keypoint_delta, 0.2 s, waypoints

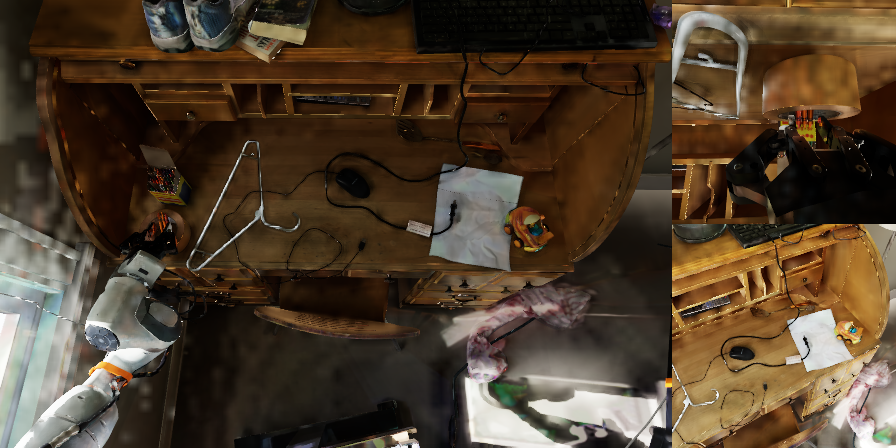R -450 990 356, 1 53 85, -100 0 1, 37. Camera 1222, 0 94 35, 100 0 0

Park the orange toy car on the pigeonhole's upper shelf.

R500499500496501499505501499
